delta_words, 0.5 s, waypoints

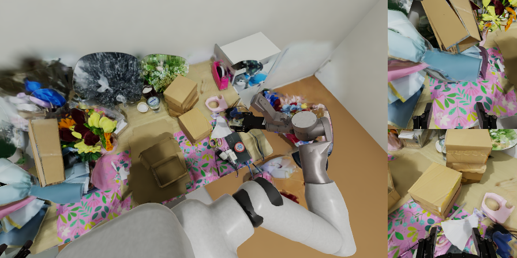R 181 632 327, -68 62 38, 49 0 87, 57. L -552 605 -121, -10 58 81, 99 -3 14, 70. Camera 861, 0 91 42, 100 0 0

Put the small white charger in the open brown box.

R left 10 down 90 near 50 tipnear 1 ccw 31 tipright 14
